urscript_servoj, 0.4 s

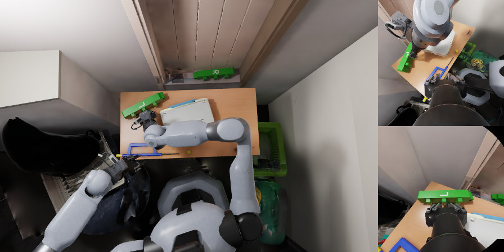R joints -146 -77 97 89 140 -4 53, 613 68 50, 62 11 -77, 18 -98 0, 18. L joints 90 28 -50 -126 -78 32 25, 363 138 138, 16 -48 -86, -94 -33 0, 33. Camera 284 -81 1363, 13 -4 -99, -31 -95 0
servoj([-2.5513, -1.3522, 1.6845, 1.5504, 2.4359, -0.0747, 0.9201]) # right
rq_move(204) # right
servoj([1.5758, 0.4922, -0.8796, -2.2067, -1.3645, 0.5503, 0.4338]) # left
rq_move(161) # left

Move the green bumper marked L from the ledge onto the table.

servoj([-2.5628, -1.3543, 1.6831, 1.5424, 2.4263, -0.0674, 0.9174]) # right
rq_move(255) # right
